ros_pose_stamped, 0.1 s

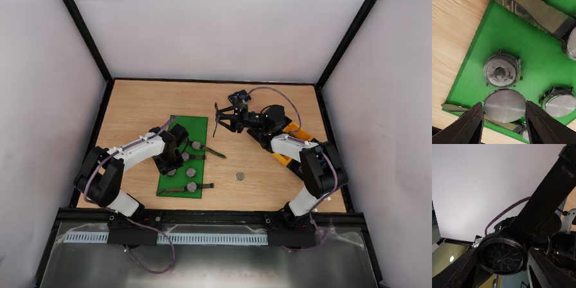R 296 -12 300, 2 99 13, 9 13 -99, 44. L 194 177 61, -2 1 -100, 48 -87 -2, 38. Camera -203 19 972, 50 -2 -87, 1 -100 3
right_pose: {position: {x: 0.2963, y: -0.0116, z: 0.3002}, orientation: {x: -0.660, y: -0.024, z: -0.039, w: 0.750}}
right_gripper: {position: 0.0440}
left_pose: {position: {x: 0.1936, y: 0.1774, z: 0.0606}, orientation: {x: -0.968, y: -0.250, z: 0.009, w: 0.006}}
left_gripper: {position: 0.0385}

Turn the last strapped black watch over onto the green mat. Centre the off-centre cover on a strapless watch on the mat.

right_gripper: {position: 0.0338}
left_pose: {position: {x: 0.1965, y: 0.1810, z: 0.0544}, orientation: {x: -0.968, y: -0.250, z: 0.009, w: 0.005}}
left_gripper: {position: 0.0334}
